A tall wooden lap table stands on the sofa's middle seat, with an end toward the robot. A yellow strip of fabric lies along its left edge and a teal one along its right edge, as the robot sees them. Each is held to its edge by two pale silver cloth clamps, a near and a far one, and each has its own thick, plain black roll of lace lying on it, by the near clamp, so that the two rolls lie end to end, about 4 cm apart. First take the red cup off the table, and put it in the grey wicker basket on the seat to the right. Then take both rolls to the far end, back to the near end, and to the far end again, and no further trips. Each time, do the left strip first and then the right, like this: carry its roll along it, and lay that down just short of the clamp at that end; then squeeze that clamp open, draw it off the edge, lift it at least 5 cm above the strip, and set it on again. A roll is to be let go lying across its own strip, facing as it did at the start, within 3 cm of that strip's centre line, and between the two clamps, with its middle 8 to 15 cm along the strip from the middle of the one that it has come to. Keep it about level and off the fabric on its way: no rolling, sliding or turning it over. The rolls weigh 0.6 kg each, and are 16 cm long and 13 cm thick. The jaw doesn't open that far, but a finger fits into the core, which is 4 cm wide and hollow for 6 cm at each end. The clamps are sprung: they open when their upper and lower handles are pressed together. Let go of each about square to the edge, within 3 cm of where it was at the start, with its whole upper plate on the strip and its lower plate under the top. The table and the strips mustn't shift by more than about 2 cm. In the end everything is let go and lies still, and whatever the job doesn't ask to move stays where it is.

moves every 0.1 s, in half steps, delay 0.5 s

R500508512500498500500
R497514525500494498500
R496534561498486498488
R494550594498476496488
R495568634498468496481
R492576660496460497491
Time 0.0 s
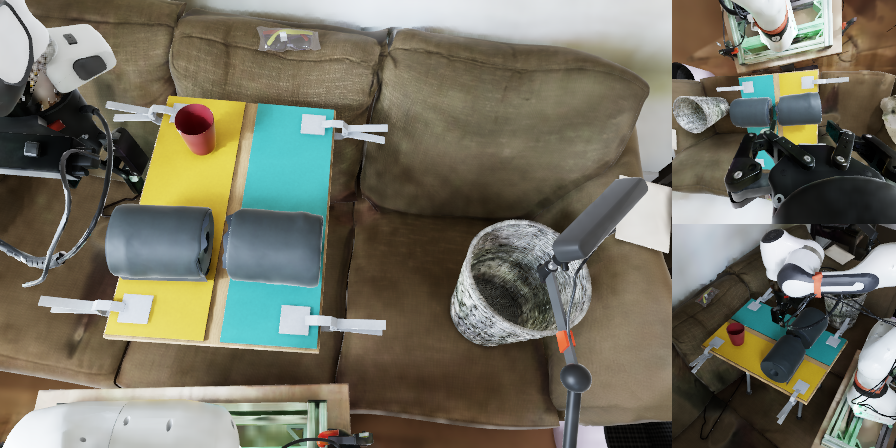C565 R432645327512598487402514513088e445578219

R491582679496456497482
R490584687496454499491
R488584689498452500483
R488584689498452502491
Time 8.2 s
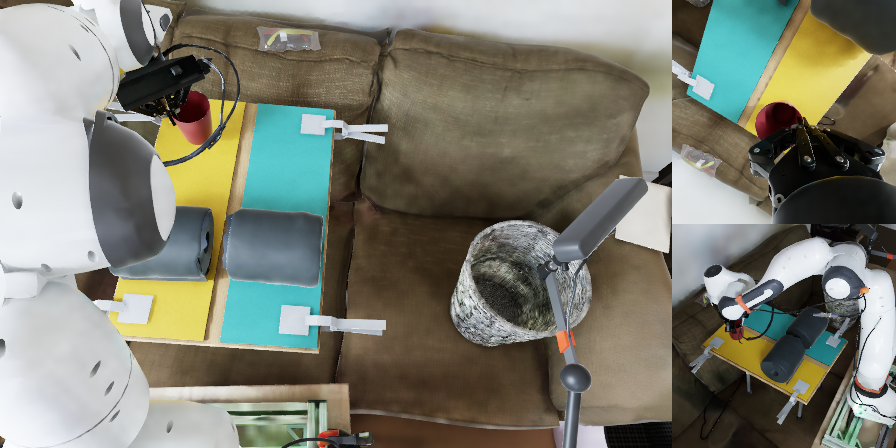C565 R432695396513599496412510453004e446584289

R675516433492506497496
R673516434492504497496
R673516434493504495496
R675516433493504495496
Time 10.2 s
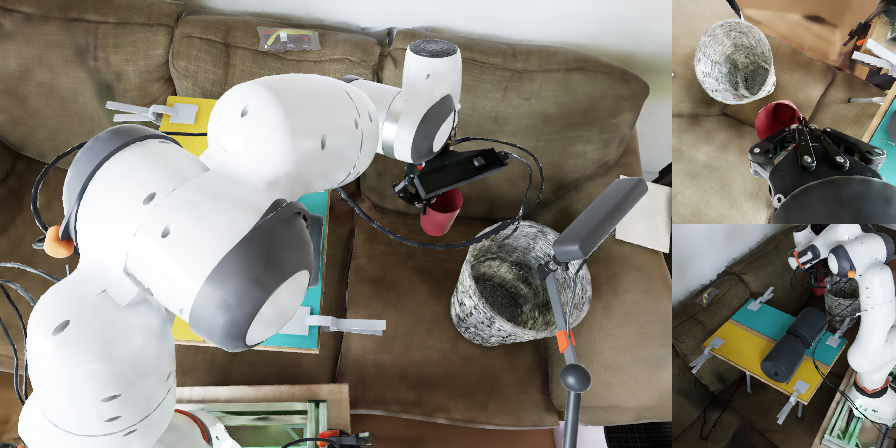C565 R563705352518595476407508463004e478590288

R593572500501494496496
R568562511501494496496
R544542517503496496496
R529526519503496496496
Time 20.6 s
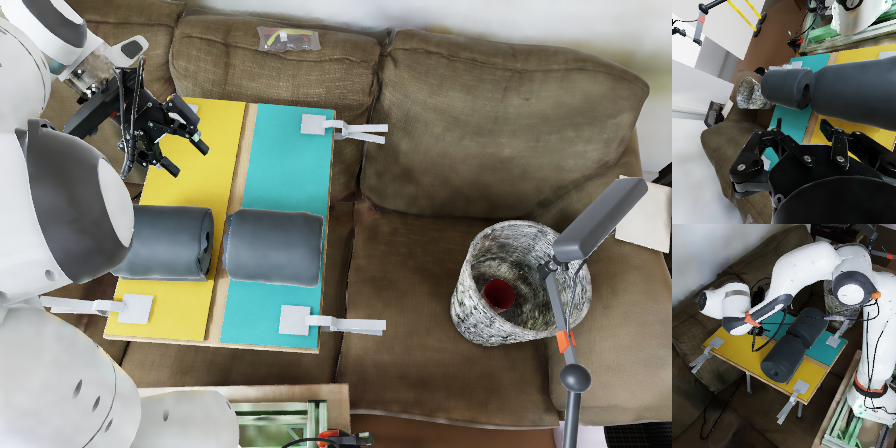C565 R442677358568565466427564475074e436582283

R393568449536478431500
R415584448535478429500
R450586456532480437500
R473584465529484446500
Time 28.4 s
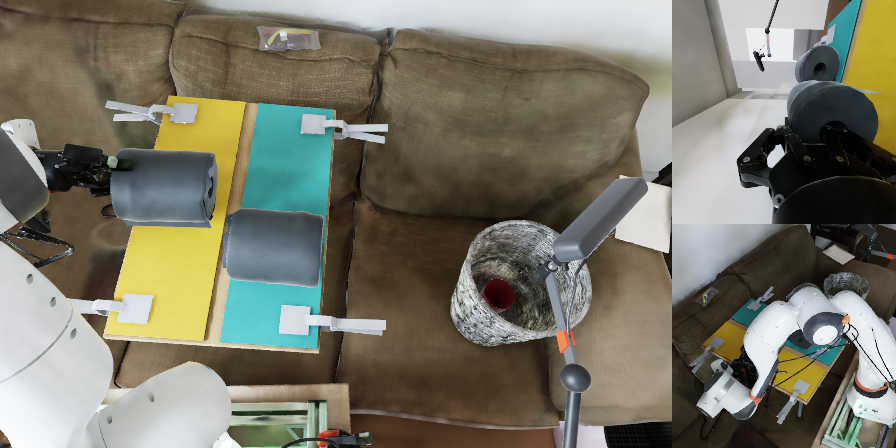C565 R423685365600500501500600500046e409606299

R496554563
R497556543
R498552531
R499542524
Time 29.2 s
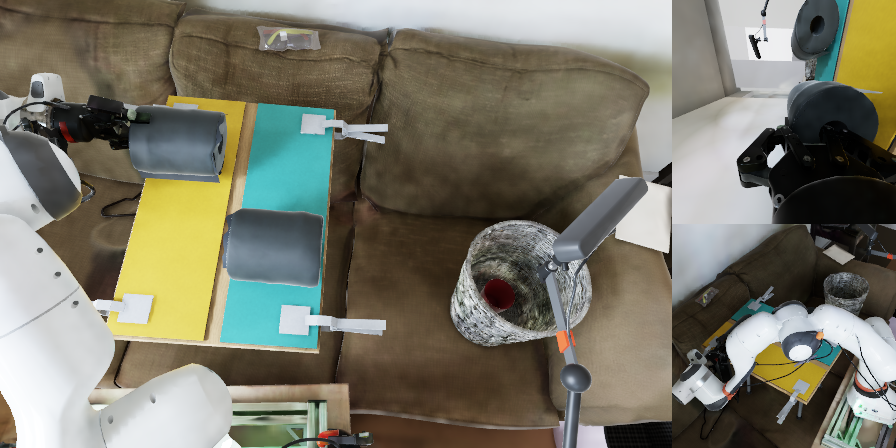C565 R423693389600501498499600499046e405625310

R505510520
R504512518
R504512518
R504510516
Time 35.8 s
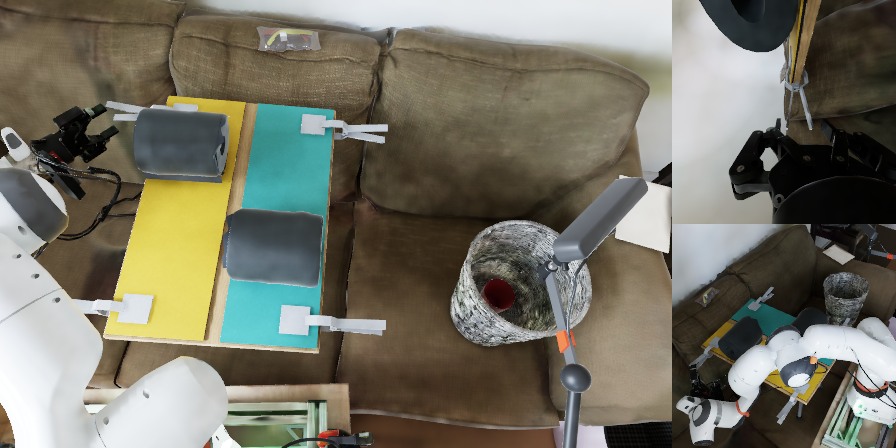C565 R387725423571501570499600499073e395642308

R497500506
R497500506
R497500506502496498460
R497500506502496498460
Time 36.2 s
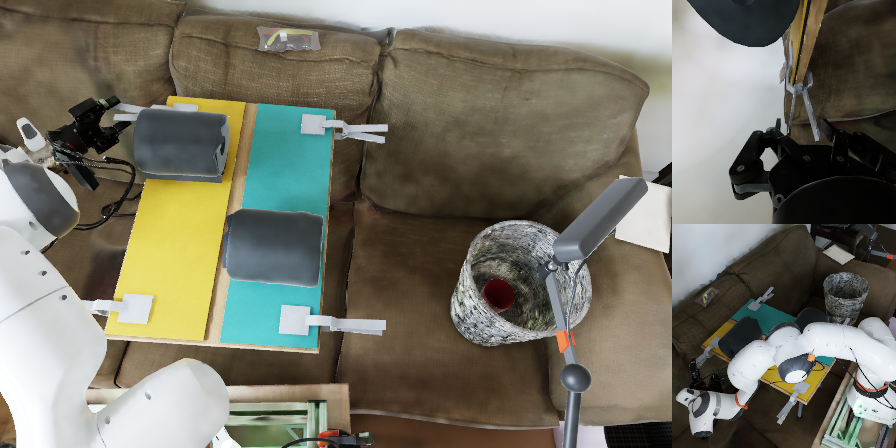C565 R391725427571501571499600499073e397642310

R497500504502498498460
R496500502502498498460
R496498501502500498460
R496496501502500498460
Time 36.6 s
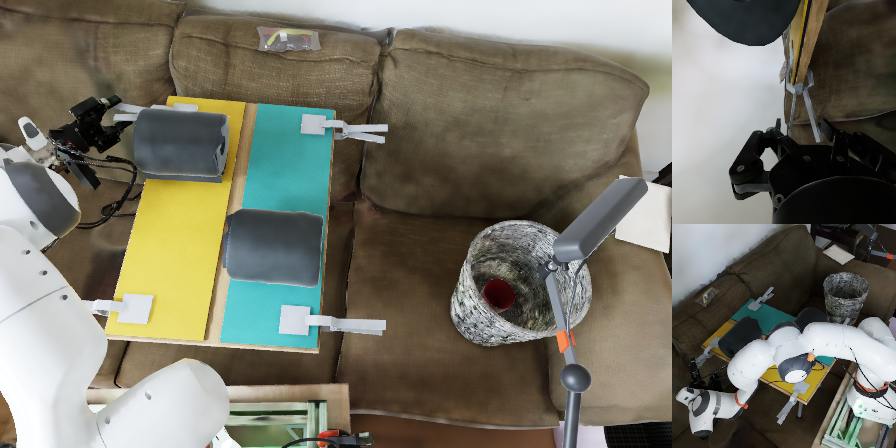C565 R391725428570501571499600499070e398643310

R498494500502500498467
R500494498502500500475
R486494498500500500477
R471496498500500500477
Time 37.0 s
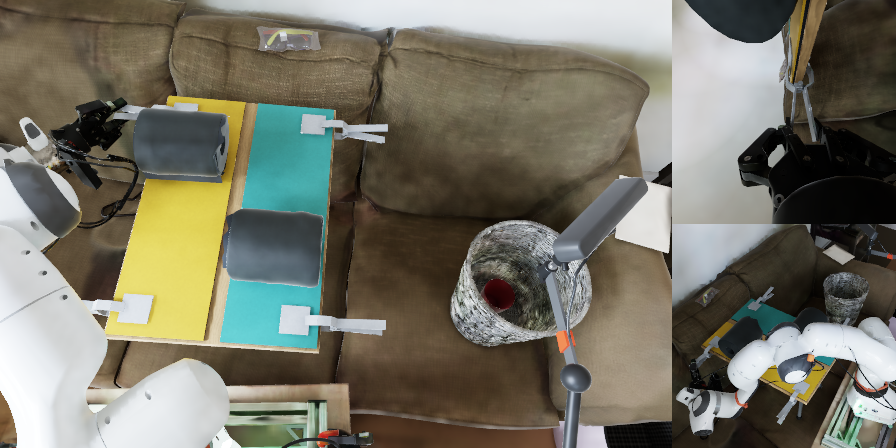C565 R391726428570501572500600499033e397643310

R439496496500498500477
R413498495498498498490
R394500493498498498490
R388502492498498498490
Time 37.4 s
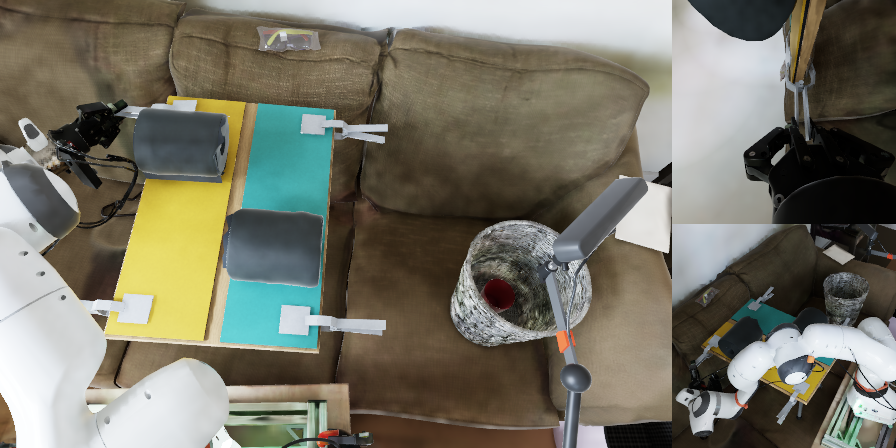C565 R391725429569500572500600500022e396644309

R402502490
R416504493496506499490
R443492495496508499490
R461478497496508499490
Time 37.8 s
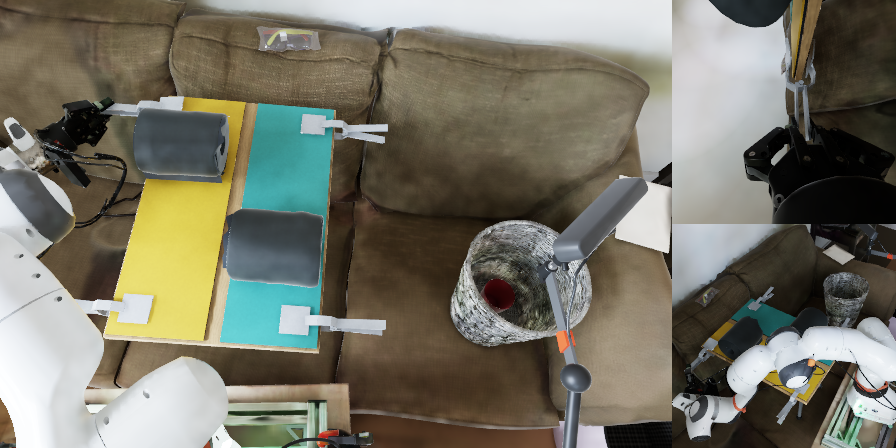C565 R379724429566500575499600501022e394648308

R490440497496510499490
R509406495496510499490
R523386493494510501490
R531374488492508501490
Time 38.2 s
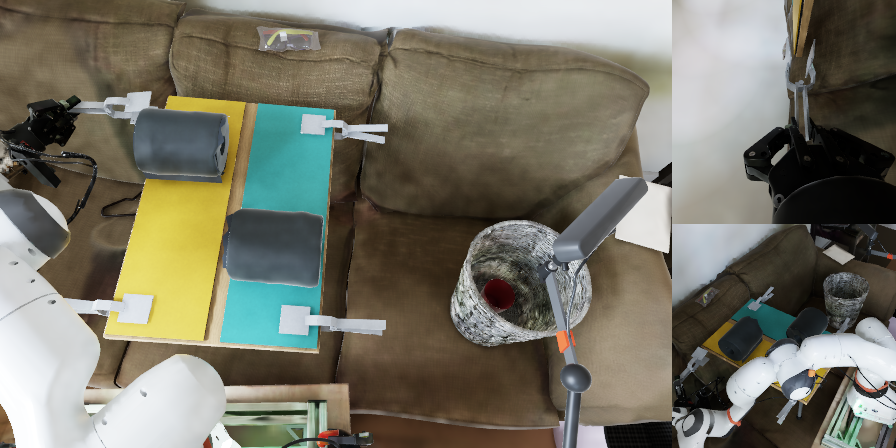C565 R362723428563499578500600501022e390655305

R536396483490508499490
R540422479490508497490
R535460477488506498490
R531486476490506497490
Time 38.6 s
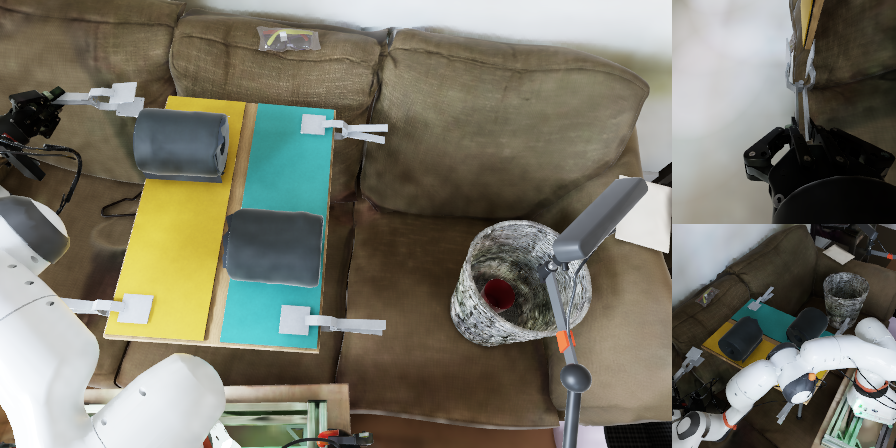C565 R359713430563497577500600504022e390654304

R527500478490506497490
R526502481490504499490
R524500481492504499490
R522496483492504501490
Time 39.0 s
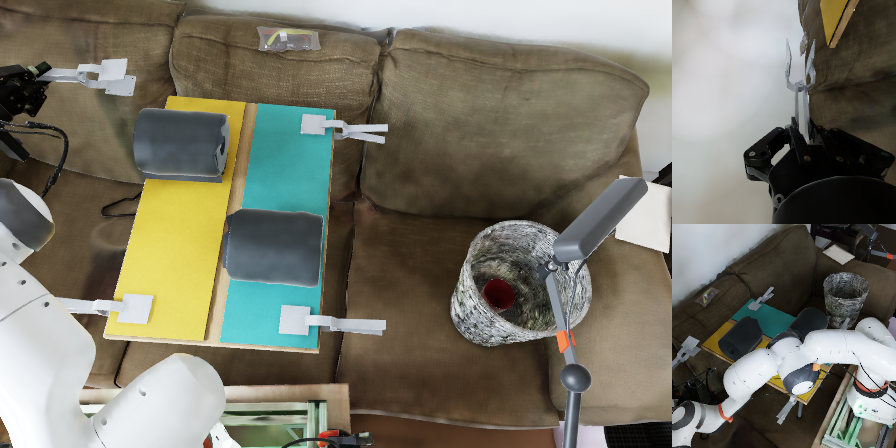C565 R360698431564497577499600504022e390644304

R518496486492504501490
R515500488494504501490
R511508491
R505512493
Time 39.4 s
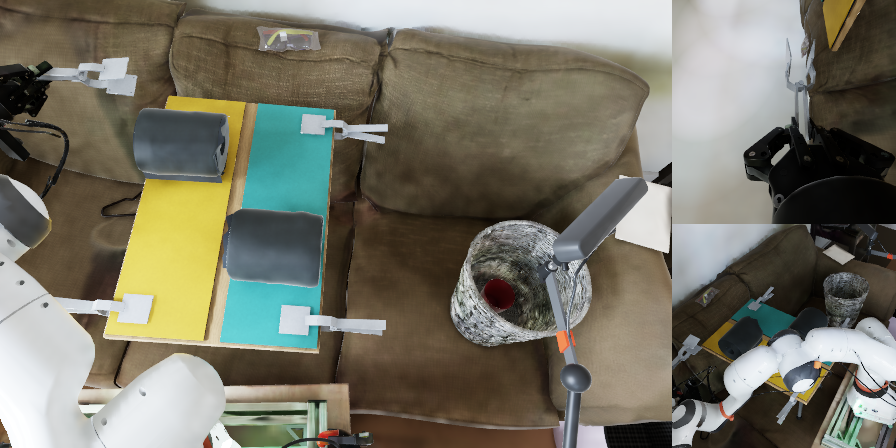C565 R361698430564498576500600503022e391641303

R502512498
R498508500
R498502502
R497498504
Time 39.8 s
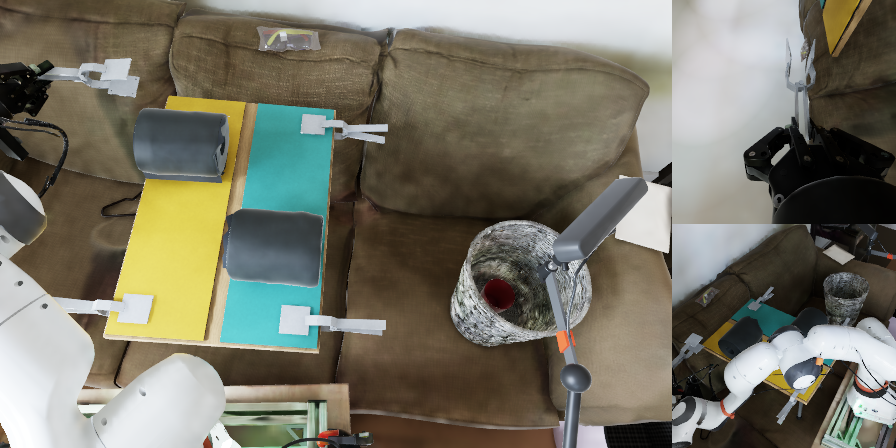C565 R363697428566500575500600500022e391637303

R497498504
R497498504
R497498504
R497498504
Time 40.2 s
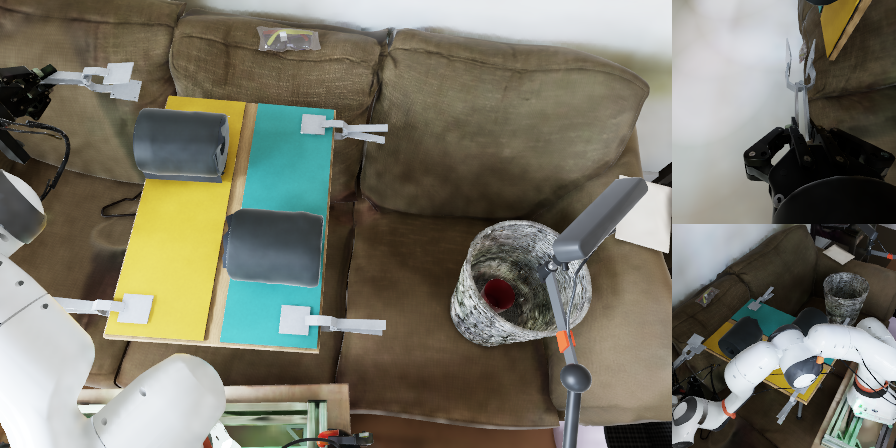C565 R364698427566501575500600499022e391636303

R497498504
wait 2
R498504502
R500504500
R500504500
hold
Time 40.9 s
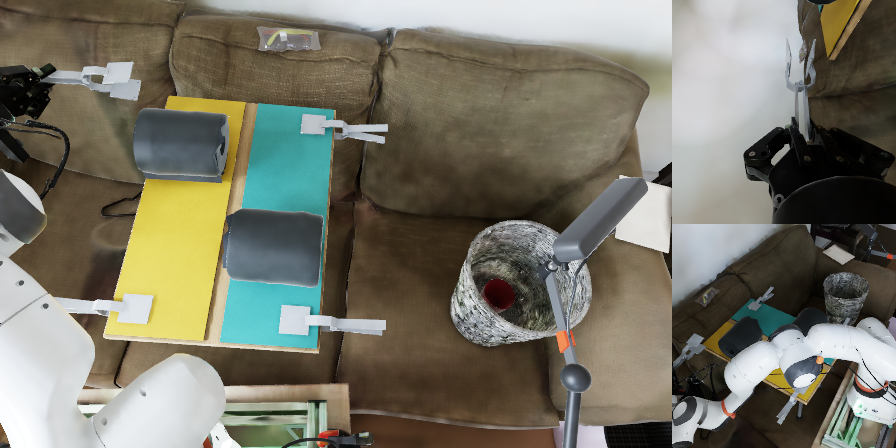C565 R363697428566501575499600499022e391636303

hold
hold
hold
hold
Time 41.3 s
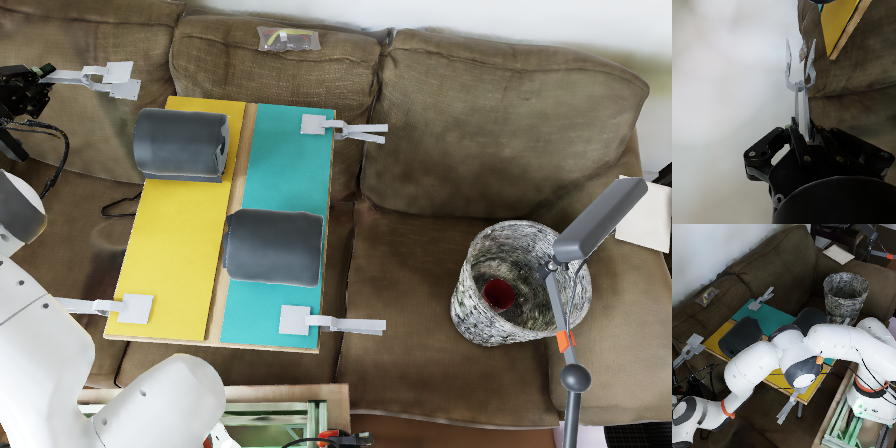C565 R364698428566501575500600499022e391637303

hold
R496514501
R494528501
R486568500500500498490
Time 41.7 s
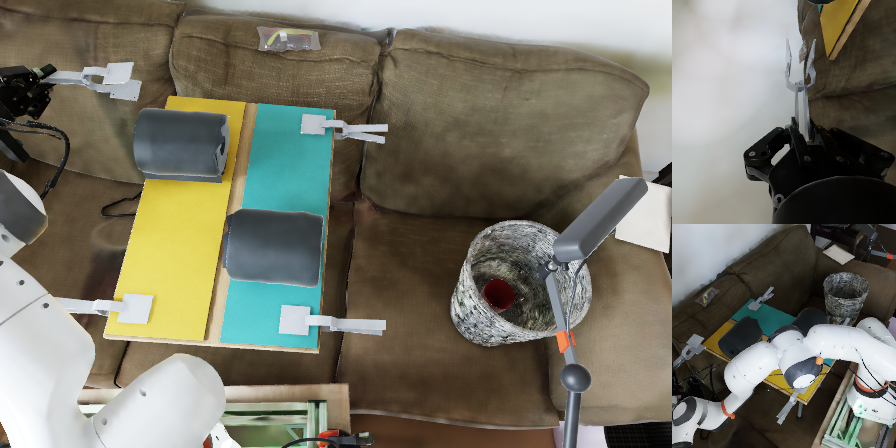C565 R363698428566501575500600499022e391639303

R480602499
R482622498
R484628500501500496490
R500598500
R512568502506502497490
R535530504506502499490
R551506508506502501490
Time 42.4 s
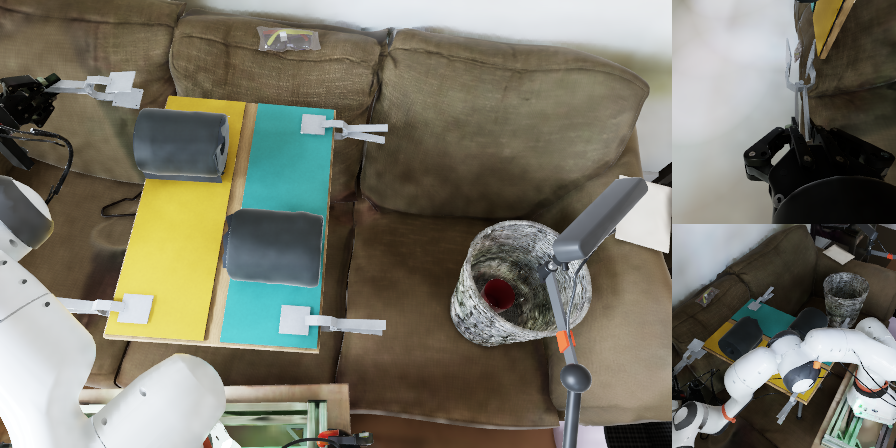C565 R362710427566501575500600498022e390647304

R574494509504504503490
R589492505504504503490
R599492499
R600490495502502504490
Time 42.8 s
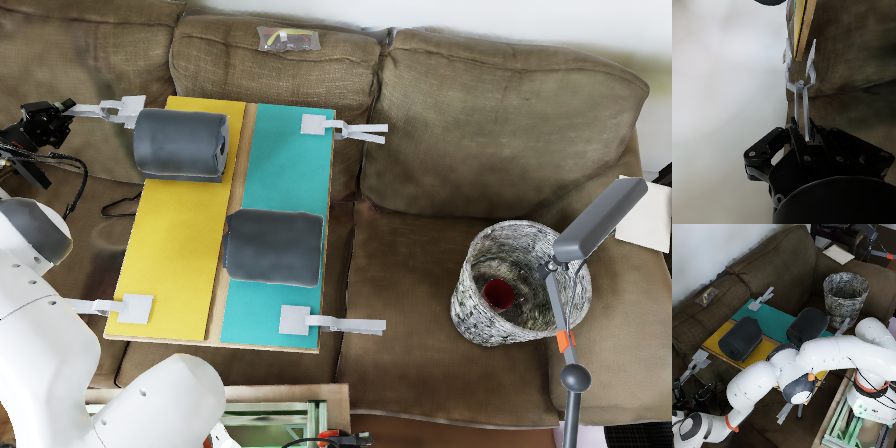C565 R364725426567500574503600497022e390659305

R590490493
R580492494
R562492492499496506490
R549492492499496506490
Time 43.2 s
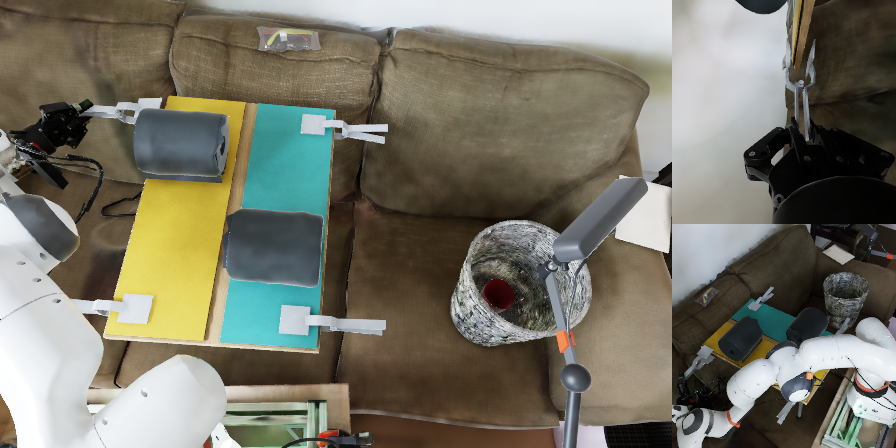C565 R375726428570498572504600500022e392657307

R531492492499494506490
R519492494499494506490
R513492494499494504490
R510492497499494504490
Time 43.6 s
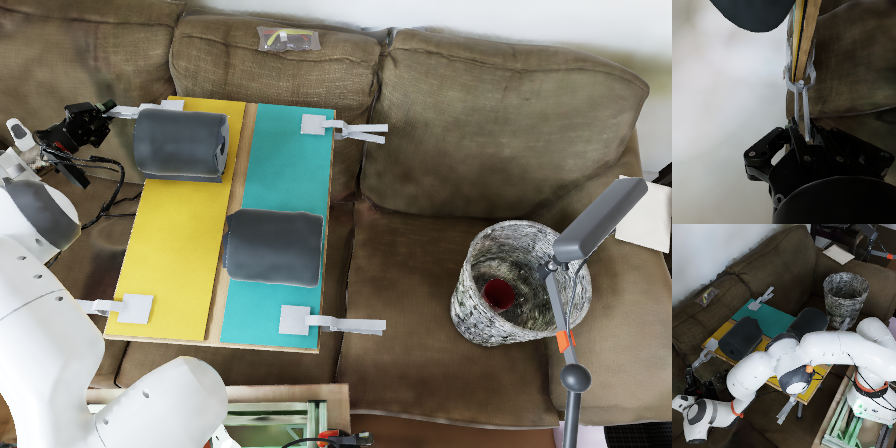C565 R387726429572497569504600500022e394652309

R510494497499494506490
R508494499499494506490
R512494496499494504490
R513500492
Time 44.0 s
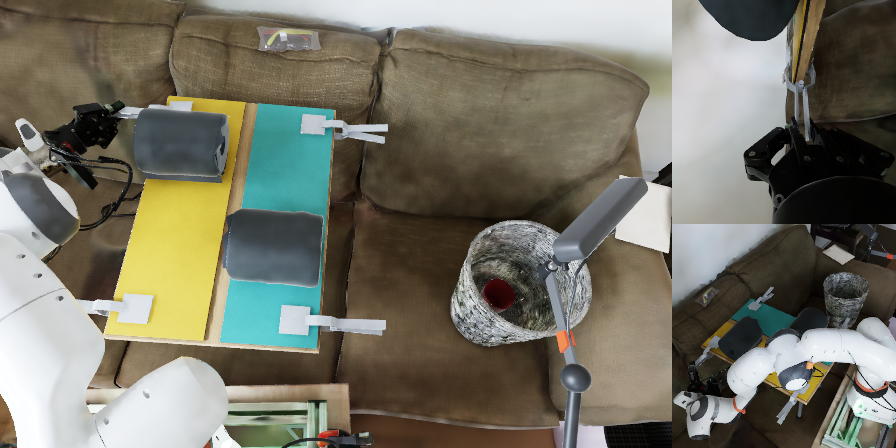C565 R390725428572497569504600500022e395648309

R512510486
R510514487
R505514491
R499508496
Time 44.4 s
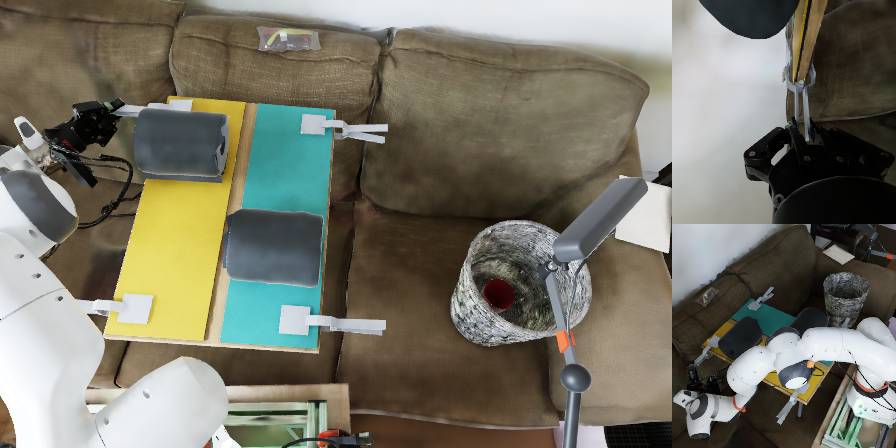C565 R389723429571499571501600501022e396646309

R496502501
R494498503
R497498504
R497498504
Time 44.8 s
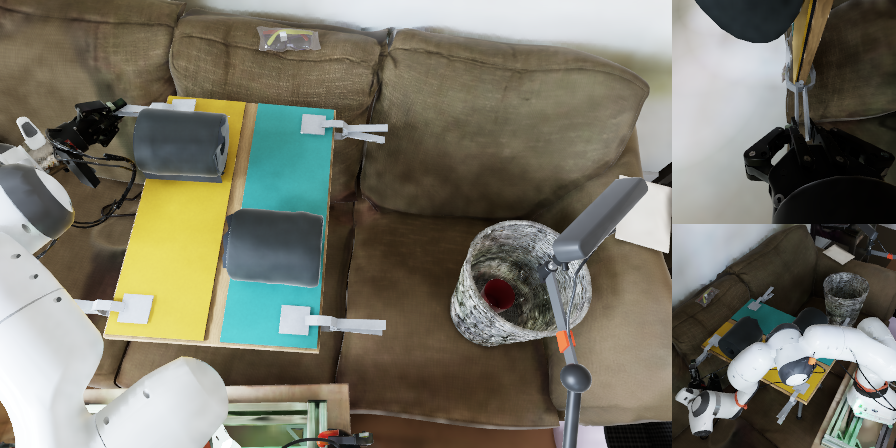C565 R391724428570500571501600499022e396643309

R499500504
R499500504
R499500504
R498500502
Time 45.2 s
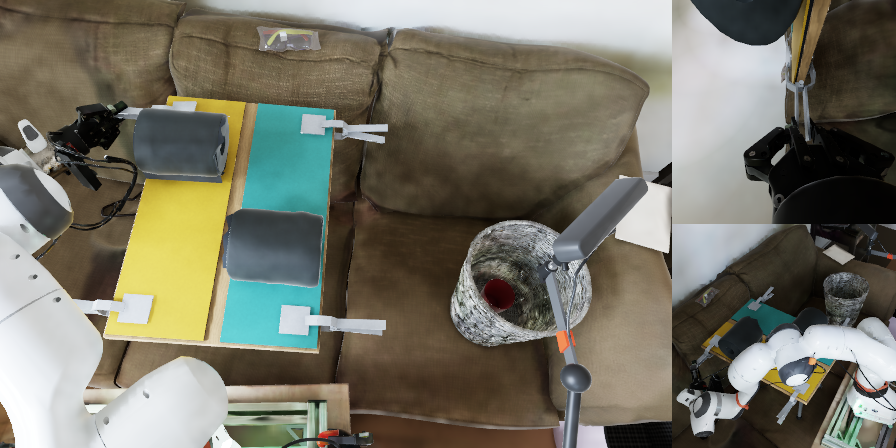C565 R391725427570500572501600499022e396643309

R498502502
hold
R500504500
R500504500
R500506500
R500504500500502498540
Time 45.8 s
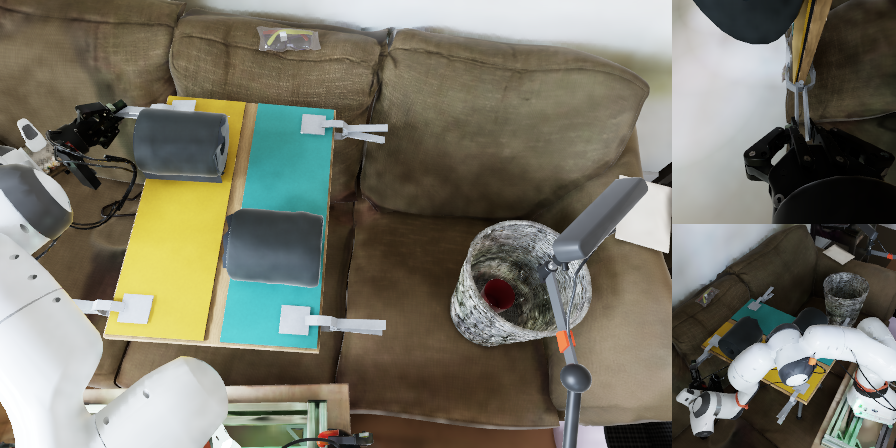C565 R391724428570499572501600500022e396643309

R500504500500502498540
R500502500500502498540
R502500500500502498540
R502498500500502498532
R504498498500502500524
R492500487500502500515
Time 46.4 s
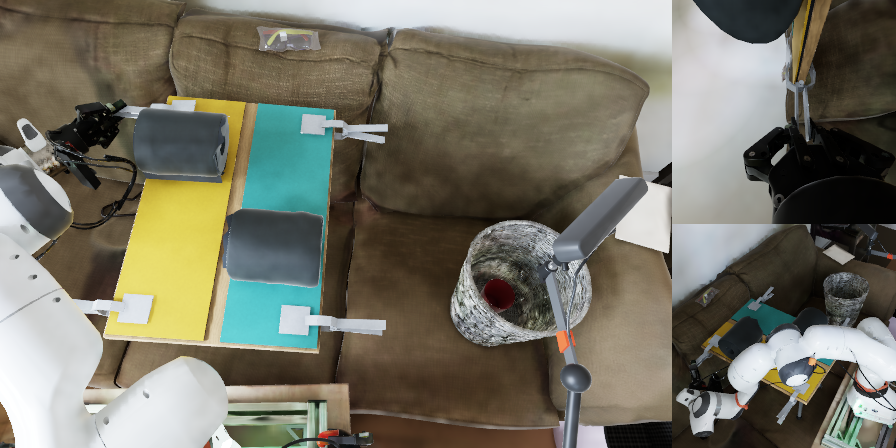C565 R391725428570499572501600500037e396643309

R483502474500502500506
R462504454
R446506436
R448492426499508506500
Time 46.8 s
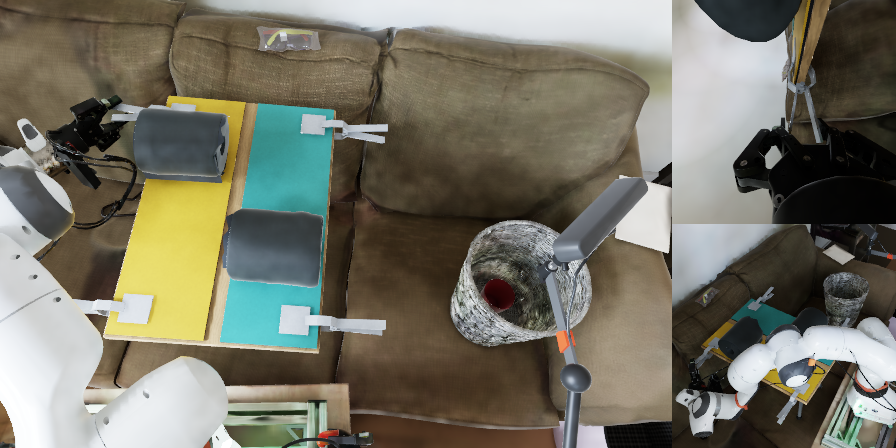C565 R391724428570499572502600500071e395644308

R460478424500514512500
R482446422501528522500
R500416421502540534500
R520388419505552542500
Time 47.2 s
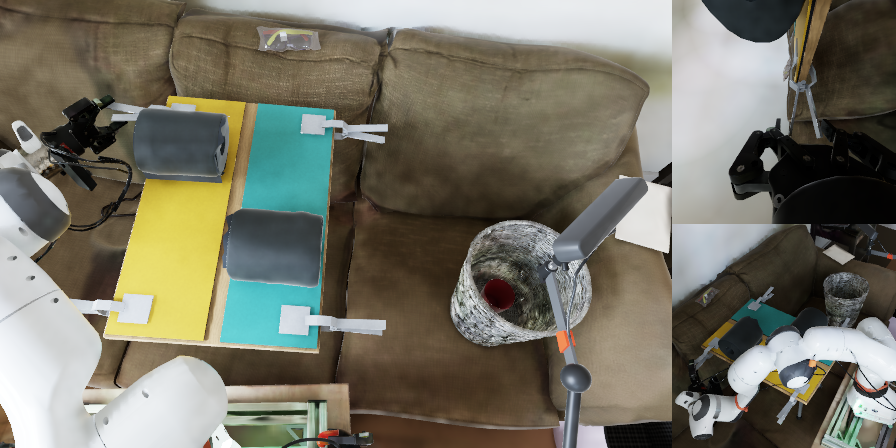C565 R385724423570498571503600501074e393644306

R532372417506560548500
R548370419511564551500
R561376424513568551500
R575384428514570549500
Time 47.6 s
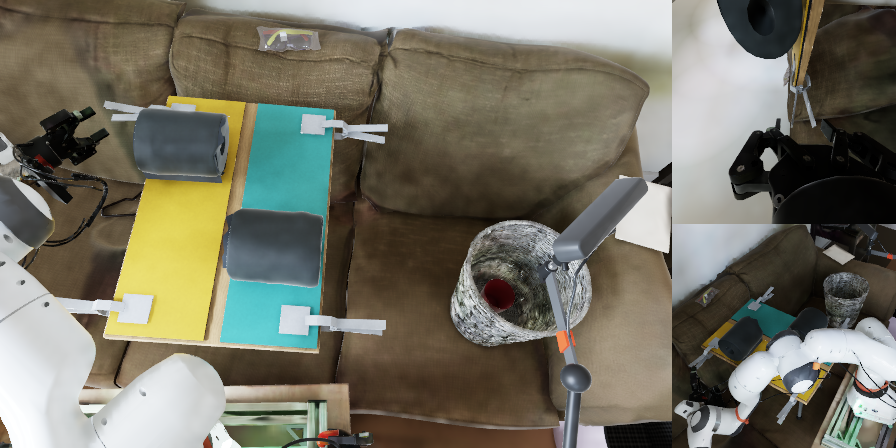C565 R381719414577501563497600502074e391640304

R584392429514572545500
R592402432515574542500
R596410433515576538500
R605420436515578536500
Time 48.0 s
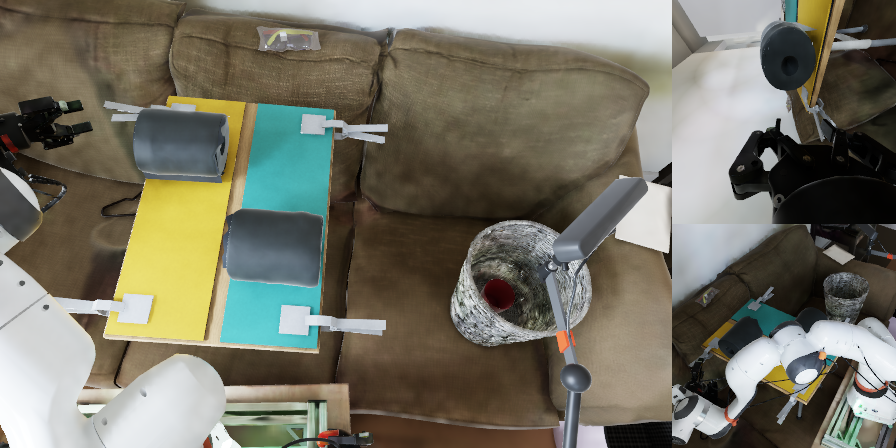C565 R386699403592517536478597511074e394629303

R609426438512578533500
R617436441512580531500
R622442442510582529500
R626454446508582527500
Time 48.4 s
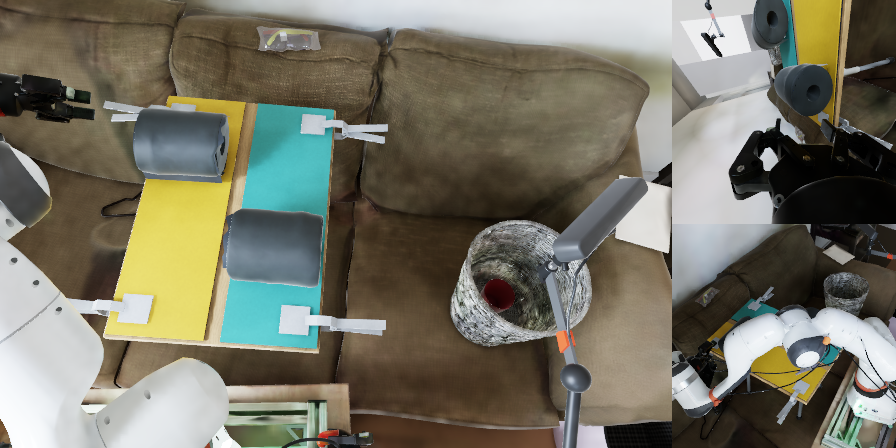C565 R402681393593537497465589529074e404619305

R628462445505582526500
R628472445505582524500
R626478446503584522500
R626484444501584520500
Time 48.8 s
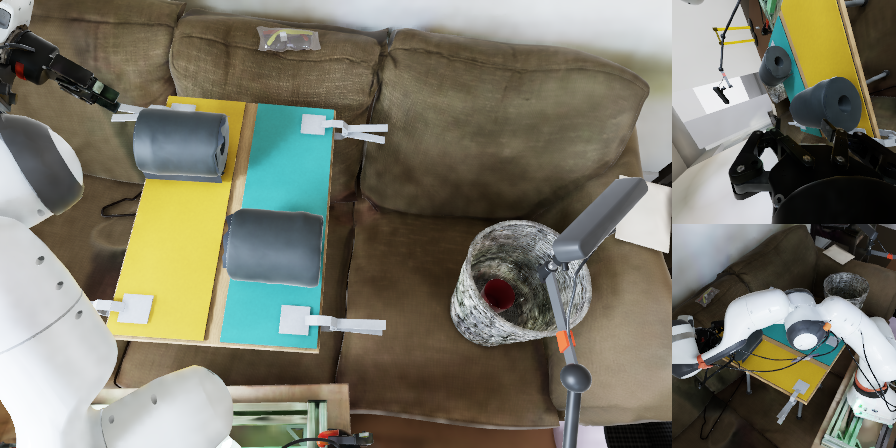C565 R418673386580550467466583544074e414613308

R624488444500584518500
R624494444498584518500
R622498442496584519500
R619504440494586517500
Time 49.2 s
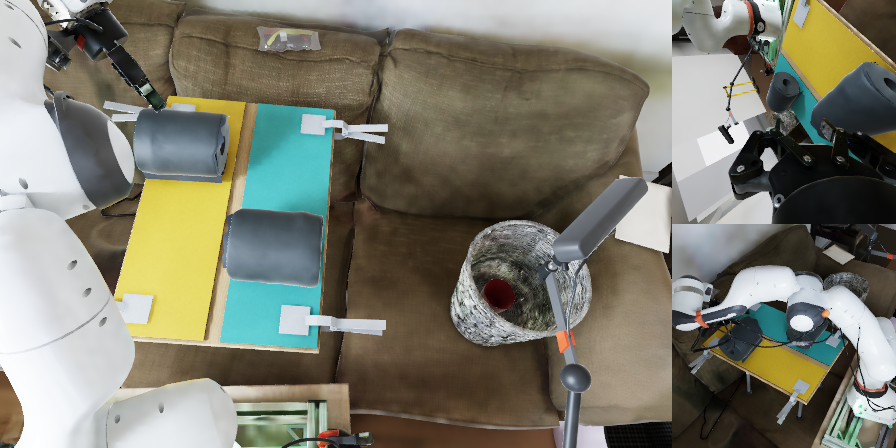C565 R439669380553560439476579556074e429609312

R615508439492586517500
R611516437490586515500
R609524436486586516500
R605530434484586516500
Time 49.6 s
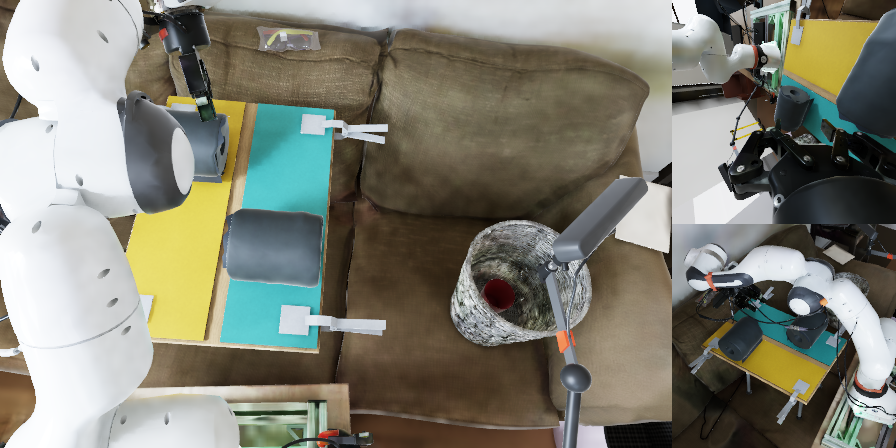C565 R461669373516562424491578562074e445608314

R600534433480586519500
R594538432476584521500
R588540430475584521500
R580544429471584524500
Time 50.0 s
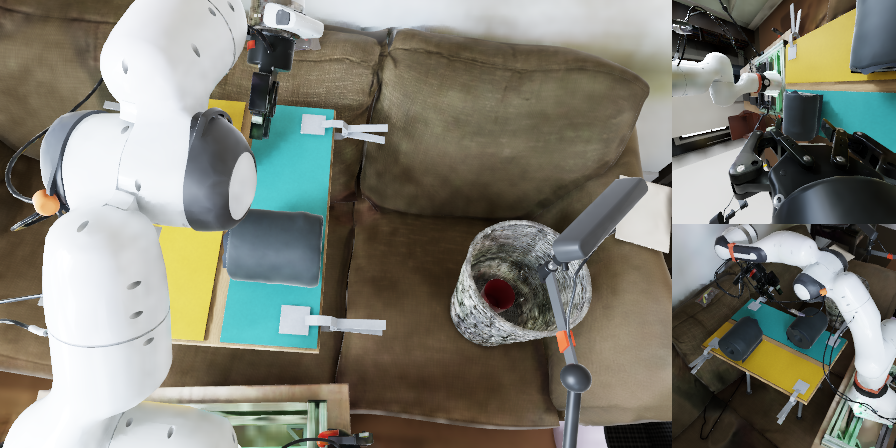C565 R481671365477560423508580560074e462608313

R574546430469584526500
R561546428468582530500
R551548427466582535500
R535548429465578539500
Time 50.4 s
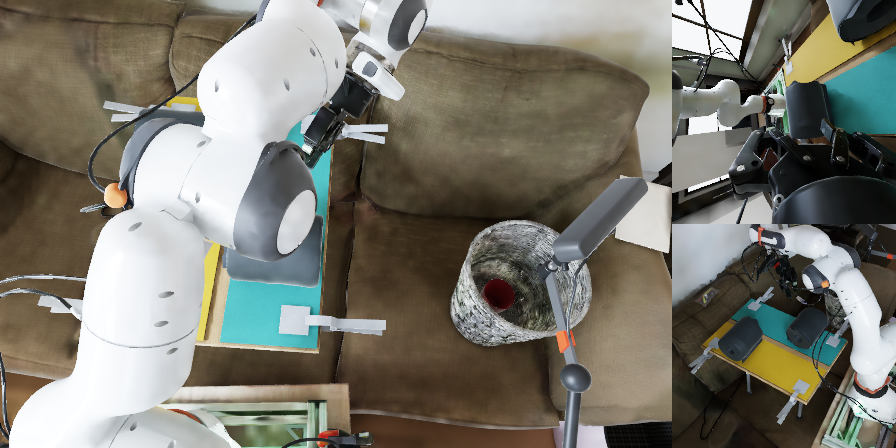C565 R499677355440549437520586547074e479612310

R523546430463574541500
R507540441467564541500
R492532453468554536500
R480518468476540529500
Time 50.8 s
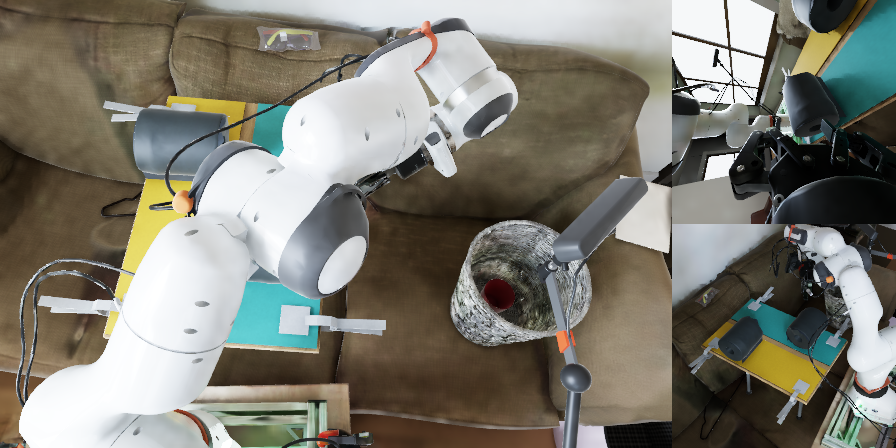C565 R511686344413531462522594527074e494618304

R473506481478528521500
R477492493484518514500
R482486500487512508500
R488482502488508504500
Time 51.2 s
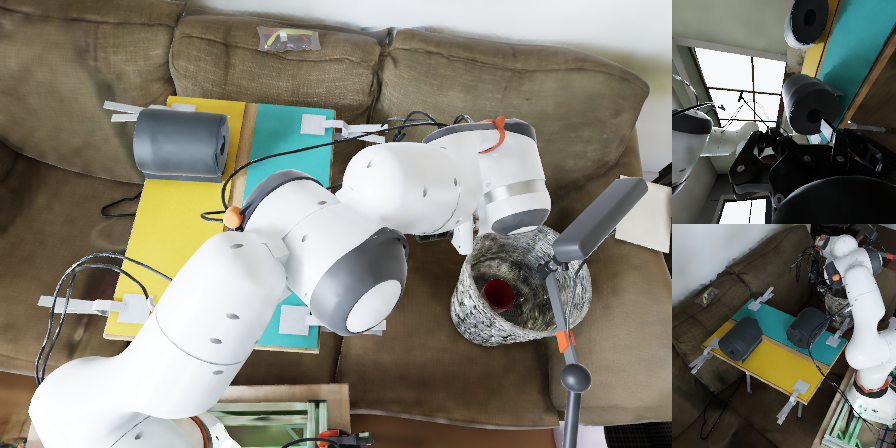C565 R516695334401509492508599510074e503623299

R492482501490506501500
R492482501490506501500
R492482501490506501500
R492482499492506501500
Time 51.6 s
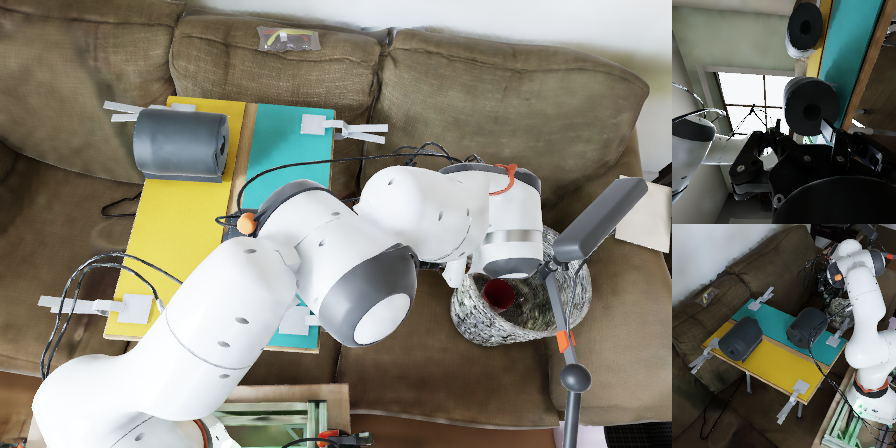C565 R514698331400500501500600504074e506624297

R494486499494504501500
R496492499
hold
hold
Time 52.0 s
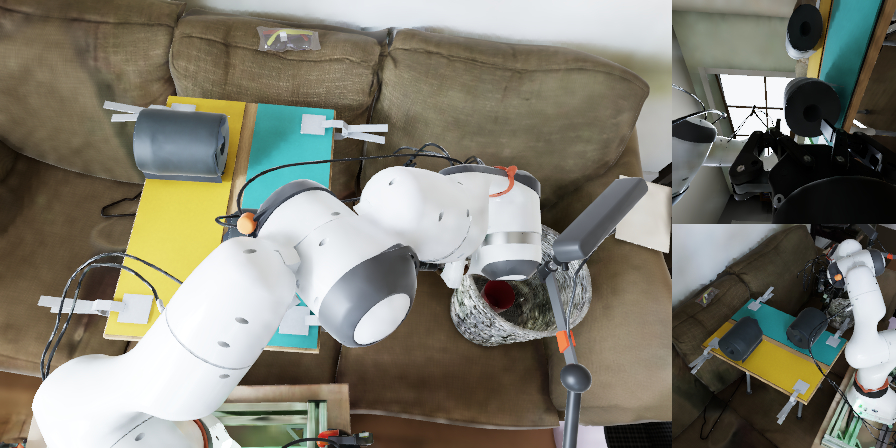C565 R513698332400500502500600502074e506623297

R500506502
R502508504
R502508504
R502506502
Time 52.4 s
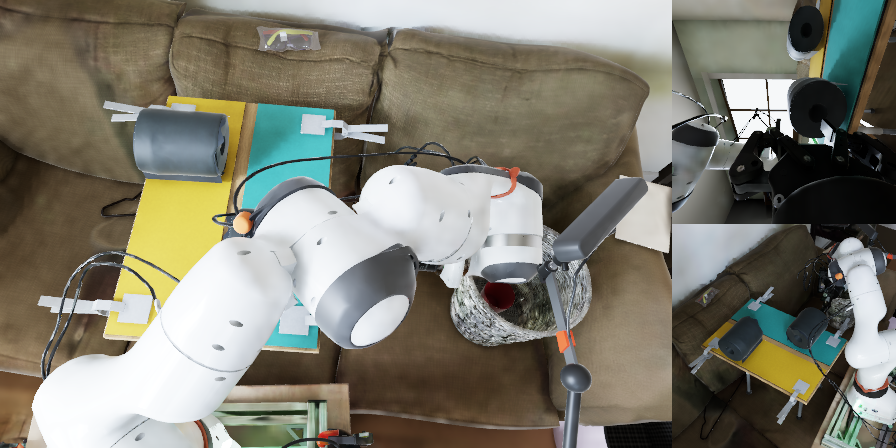C565 R513695331400499504499600500074e505621296

R502504502
R502504502
hold
hold
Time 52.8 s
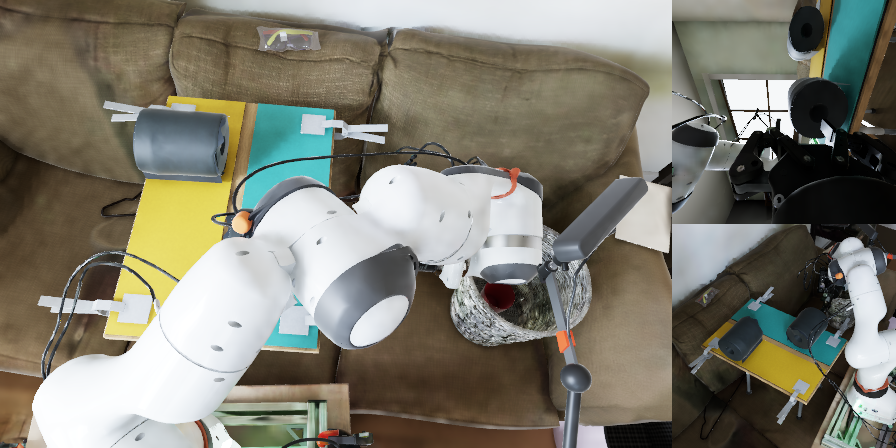C565 R513695331400499504499600500074e505621296

R492502501
R484500500
R470498500500502500500
R458498499
R449494498
R447490499
R447488499
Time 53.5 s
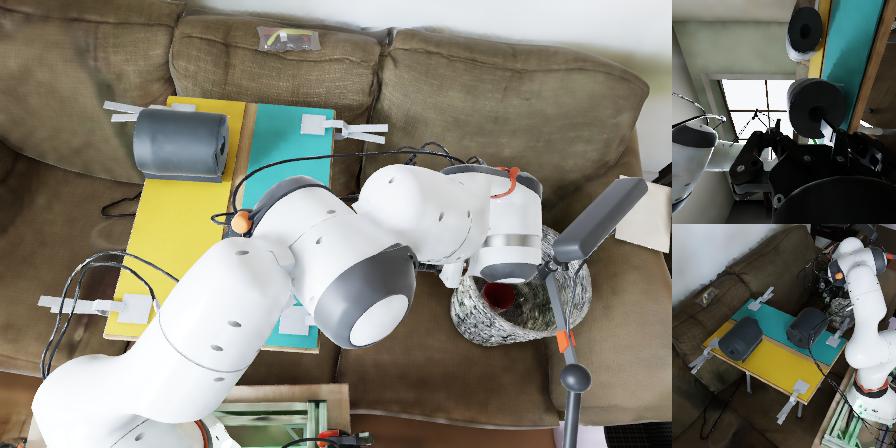C565 R512696332400500504500600500074e504621297

R449488496504504499500
R451490496506506499500
R453492496506506499500
R457492495506504499500
